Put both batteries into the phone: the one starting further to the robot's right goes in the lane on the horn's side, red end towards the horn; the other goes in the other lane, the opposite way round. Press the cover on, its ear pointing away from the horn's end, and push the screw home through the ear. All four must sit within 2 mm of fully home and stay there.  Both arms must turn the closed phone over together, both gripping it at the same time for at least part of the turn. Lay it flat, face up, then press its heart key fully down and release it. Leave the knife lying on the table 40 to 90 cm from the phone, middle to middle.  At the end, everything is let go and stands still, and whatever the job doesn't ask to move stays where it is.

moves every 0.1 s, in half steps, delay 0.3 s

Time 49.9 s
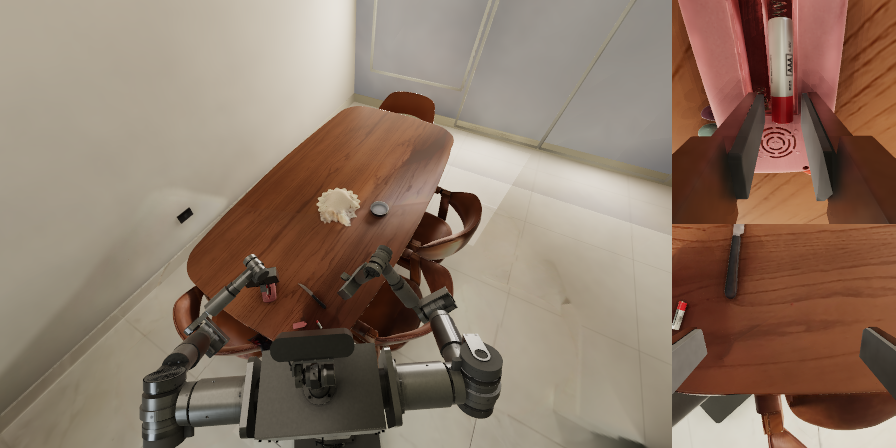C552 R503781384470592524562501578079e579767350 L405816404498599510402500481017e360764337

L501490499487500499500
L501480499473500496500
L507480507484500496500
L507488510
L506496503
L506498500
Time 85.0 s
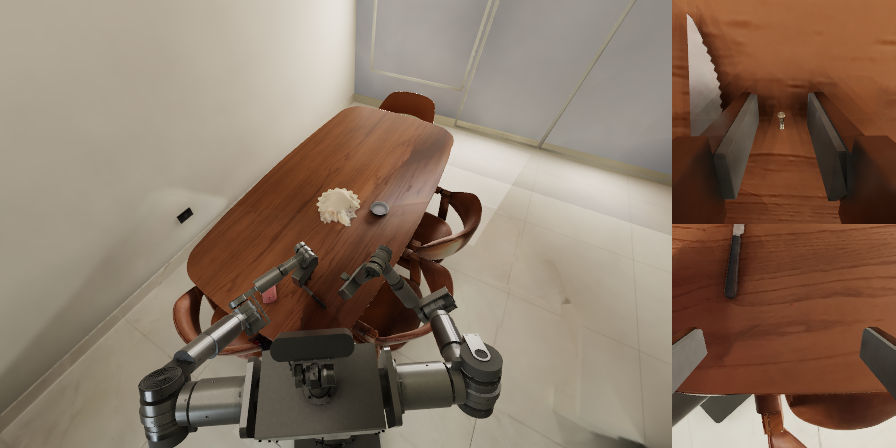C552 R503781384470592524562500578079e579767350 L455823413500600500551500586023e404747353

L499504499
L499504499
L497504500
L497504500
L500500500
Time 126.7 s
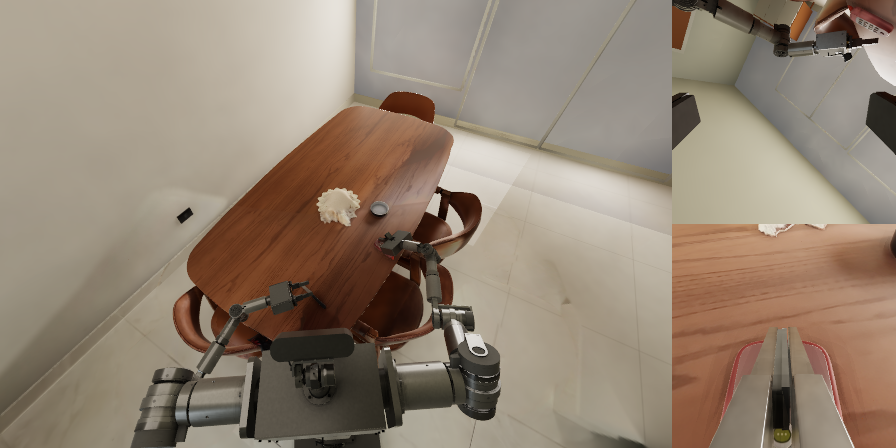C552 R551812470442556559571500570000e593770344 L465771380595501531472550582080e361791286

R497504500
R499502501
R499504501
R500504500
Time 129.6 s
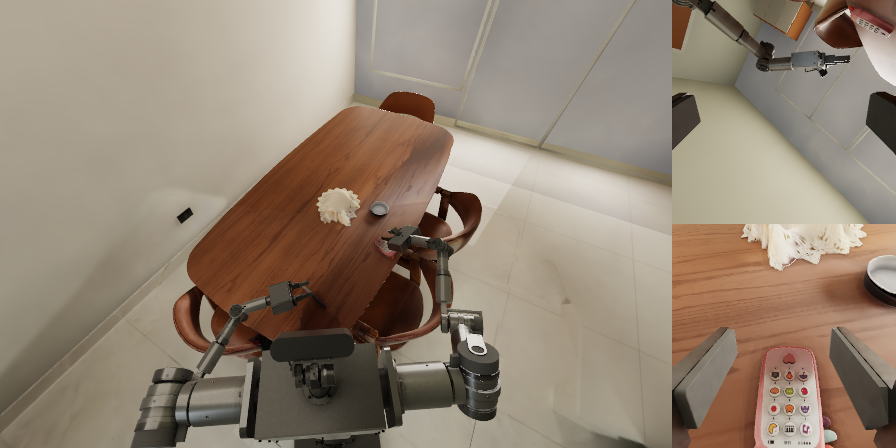C552 R556792462442556559571500571047e601772340 L465771380595501531472550582080e361791286

hold
hold
hold
hold
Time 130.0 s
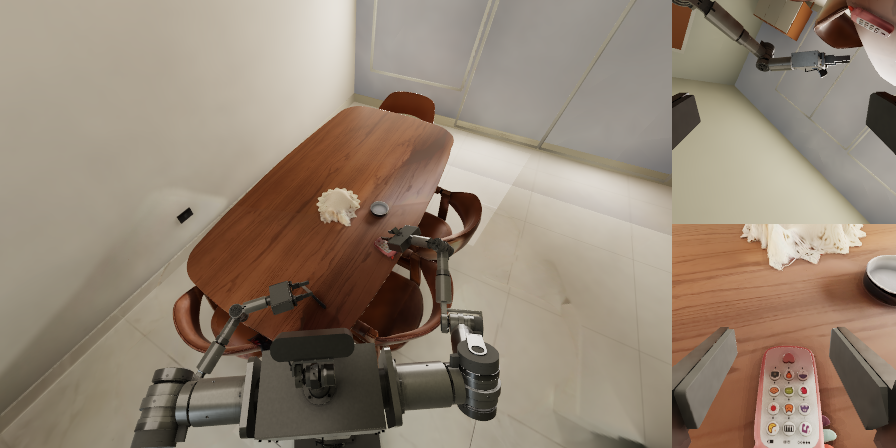C552 R556792462442556559571500571047e601772340 L465771380595501531473550582080e361791286

hold
hold
hold
hold
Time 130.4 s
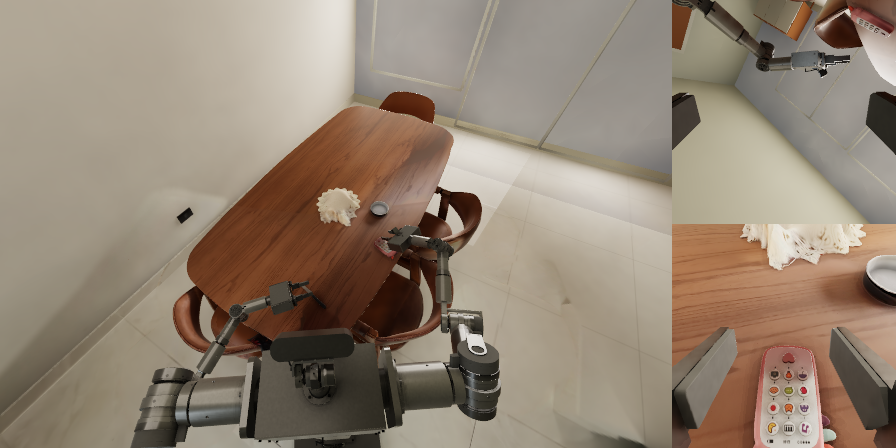C552 R556792462442556559571500571047e601772340 L465771380595501531473550582080e361791286

hold
hold
hold
hold
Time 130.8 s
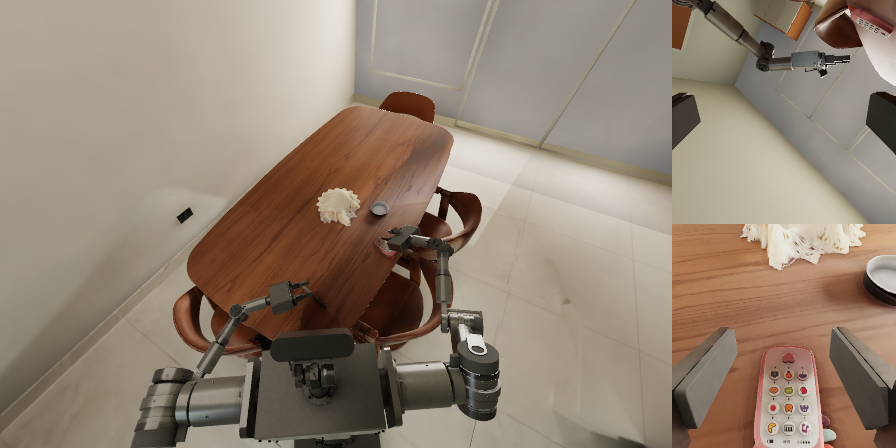C552 R556792462442556559571500571047e601772340 L465771380595501531473550582080e361791286

done
